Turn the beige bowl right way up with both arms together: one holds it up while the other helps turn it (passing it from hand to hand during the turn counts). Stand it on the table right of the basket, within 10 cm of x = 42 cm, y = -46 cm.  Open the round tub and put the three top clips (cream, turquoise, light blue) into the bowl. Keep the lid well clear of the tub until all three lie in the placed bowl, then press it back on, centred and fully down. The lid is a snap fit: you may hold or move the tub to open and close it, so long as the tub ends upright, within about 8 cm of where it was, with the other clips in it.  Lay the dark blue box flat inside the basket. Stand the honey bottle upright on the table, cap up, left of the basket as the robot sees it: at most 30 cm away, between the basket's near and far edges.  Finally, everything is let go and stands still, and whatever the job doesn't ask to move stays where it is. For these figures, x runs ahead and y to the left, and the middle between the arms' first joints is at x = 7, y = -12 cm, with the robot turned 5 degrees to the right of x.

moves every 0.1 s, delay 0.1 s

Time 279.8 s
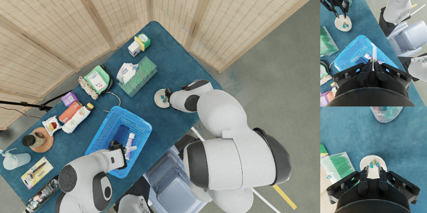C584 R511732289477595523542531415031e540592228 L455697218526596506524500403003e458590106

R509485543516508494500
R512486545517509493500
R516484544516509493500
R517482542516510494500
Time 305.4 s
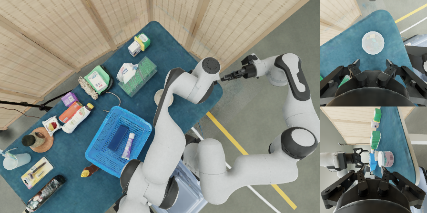C584 R590722314404514475514599503050e630663226 L544722303499600500524500403084e488650197

hold
L499502499
L499502498
L499501498
L499501499
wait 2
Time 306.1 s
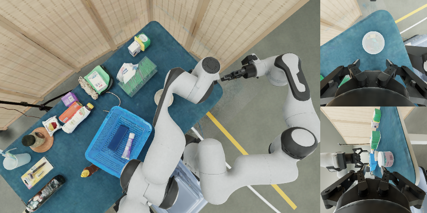C584 R590722314404514476514599503050e630663226 L544722303499600500524500403084e488650197

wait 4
L501498499
L501498499
L502498499
L502498499
L502499500
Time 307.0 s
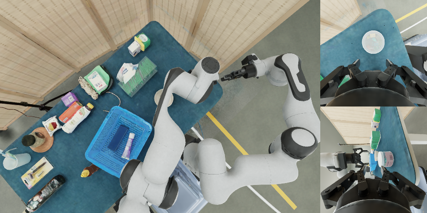C584 R590722314404514476514599503050e630663226 L544722303499600500524500403084e488650197

hold
hold
hold
hold
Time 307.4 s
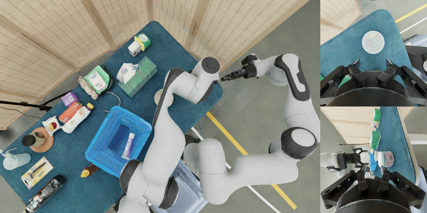C584 R590722314404514476514599503050e630663226 L544722303499600500524500403084e488650197

done
